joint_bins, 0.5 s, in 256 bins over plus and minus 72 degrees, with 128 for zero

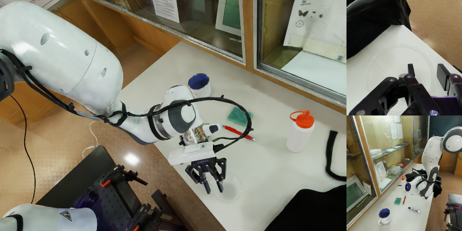R joints -2 40 -8 -123 -52 129 -8, 412 -216 66, -37 -63 -68, -73 65 -21, 38. Camera 380 -383 700, 17 61 -77, 70 -63 -34

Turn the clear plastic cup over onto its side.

128 128 128 128 128 128 129 110
